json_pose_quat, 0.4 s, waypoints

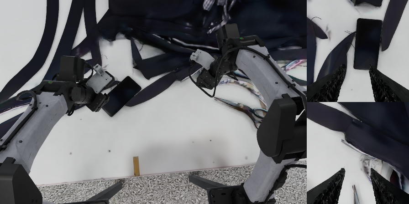R 430 -209 57, 6 28 -96, 78 -61 -12, 57. L 395 175 69, 26 -25 -93, -72 -70 -1, 56. Camera 146 9 750, 29 -3 -96, -9 -100 1
{"right": {"position": [0.430, -0.209, 0.057], "rotation": [0.113, -0.892, -0.428, -0.091], "gripper": 0.057}, "left": {"position": [0.395, 0.175, 0.069], "rotation": [0.065, 0.905, -0.384, 0.171], "gripper": 0.056}}

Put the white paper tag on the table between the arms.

{"right": {"position": [0.426, -0.207, 0.057], "rotation": [0.122, -0.889, -0.432, -0.086], "gripper": 0.058}, "left": {"position": [0.389, 0.172, 0.067], "rotation": [0.077, 0.909, -0.378, 0.159], "gripper": 0.057}}
